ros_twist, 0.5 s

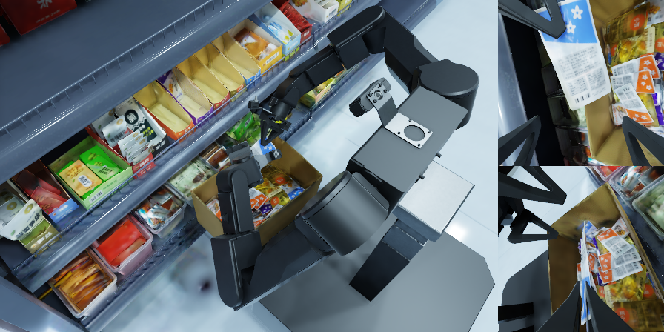R 378 -26 489, -14 80 -59, 78 -27 -56, 5. L 366 84 497, 50 -42 -76, -74 25 -63, 84. Camera -86 559 1455, 38 -42 -83, -74 -67 0

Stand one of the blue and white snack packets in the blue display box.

right_twist: {linear: {x: -0.008, y: 0.006, z: -0.009}, angular: {x: 0.25, y: 0.32, z: -0.83}}
right_gripper: {position: 0.002}
left_twist: {linear: {x: -0.003, y: -0.015, z: -0.001}, angular: {x: 0.00, y: 0.00, z: -0.02}}
left_gripper: {position: 0.083}
